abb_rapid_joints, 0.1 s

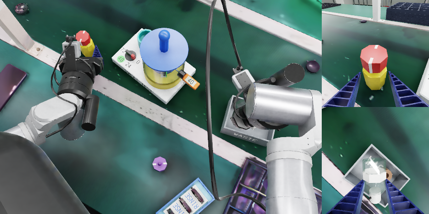R joints -78 -22 62 -47 -70 66 -123, 528 -45 84, 21 20 -96, 95 -29 14, 42. L joints 13 12 -9 -97 -66 53 -5, 324 446 33, 61 71 -34, 76 -65 0, 58. Camera 188 -68 869, 21 24 -95, 75 -66 0
T_ROB_R: MoveAbsJ [-78.2,-22.1,62.3,-47.3,-69.8,65.9,-122.8], vmax, fine, tool0;
T_ROB_R: g_MoveTo 42.1;
T_ROB_L: MoveAbsJ [13.1,11.6,-8.9,-97.3,-65.8,53.3,-4.7], vmax, fine, tool0;
T_ROB_L: g_MoveTo 58.3;

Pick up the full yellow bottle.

T_ROB_R: MoveAbsJ [-77.8,-17.9,62.3,-38.2,-70.7,63.3,-128.1], vmax, fine, tool0;
T_ROB_R: g_MoveTo 29.8;
T_ROB_L: MoveAbsJ [11.7,12.2,-8.3,-95.3,-65.3,52.6,-5.3], vmax, fine, tool0;
T_ROB_L: g_MoveTo 30.1;
